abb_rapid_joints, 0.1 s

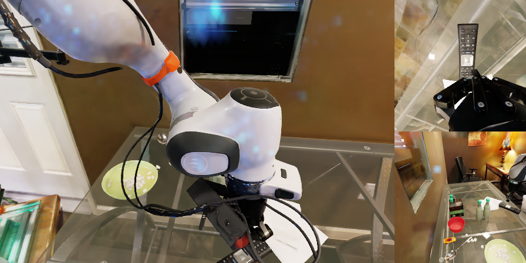R joints 3 22 -15 -124 14 150 -32, 574 -132 92, 9 0 -100, -17 98 -1, 0. Camera 358 -376 555, 32 79 -52, 93 -37 0
MoveAbsJ [2.6,21.7,-15.5,-123.9,13.6,150.1,-31.7], vmax, fine, tool0;
g_MoveTo 0.4;

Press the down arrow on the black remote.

MoveAbsJ [1.0,24.3,-14.1,-121.5,15.6,150.9,-34.0], vmax, fine, tool0;
g_MoveTo 0.0;
